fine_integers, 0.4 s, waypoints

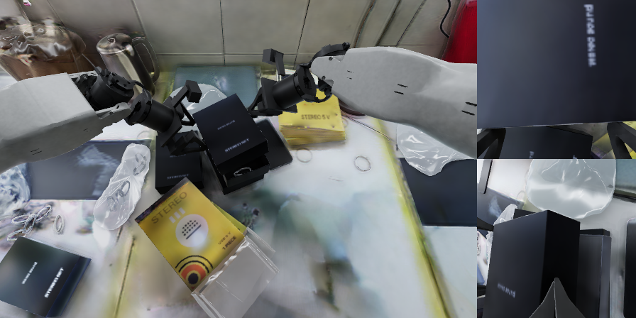R 644 -127 188, 19 67 -72, 37 -73 -58, 0. L 596 8 155, 14 -60 -79, -92 -38 12, 89. Camera 254 -105 639, 49 2 -87, 1 -100 -1
64413,-12702,18816,-23855,-3754,-4108,0,59573,834,15531,21974,-14063,6442,8941

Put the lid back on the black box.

64545,-11863,17009,-23677,-3110,-3529,0,60623,-185,14422,21471,-14188,5897,9000
